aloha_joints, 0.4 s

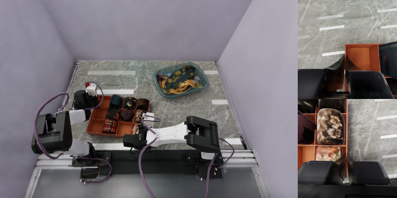R joints 82 109 65 -44 52 87, 153 10 46, 78 -9 -62, -11 -99 1, 2. L joints 8 85 26 25 12 9, 351 328 42, 82 -9 -57, -11 -99 0, 2. Camera -119 10 858, 51 -2 -86, -1 -100 2
[0.139, 1.491, 0.447, 0.442, 0.205, 0.155, 0.03, 1.424, 1.901, 1.135, -0.768, 0.909, 1.517, 0.03]

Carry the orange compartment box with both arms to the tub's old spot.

[0.137, 1.396, 0.509, 0.275, 0.206, 0.139, 0.00, 1.426, 1.871, 1.199, -0.885, 0.910, 1.534, 0.00]
